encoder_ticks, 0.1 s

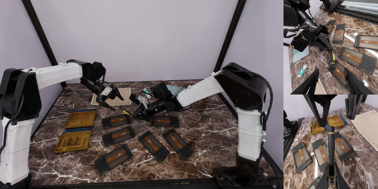R joints 46 112 61 11 -34 -14, 299 -5 91, 11 84 -53, 96 -23 -17, 11. L joints -29 124 107 -64 48 109, 331 71 154, -27 -70 -66, -68 63 -38, 57. Camera -183 1 622, 77 -7 -63, -10 -99 -1
2575,3319,2742,2174,1665,1892,11,1717,3455,3265,1319,2590,3285,57

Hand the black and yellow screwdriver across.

2575,3320,2740,2172,1670,1893,0,1695,3431,3224,1387,2572,3250,56
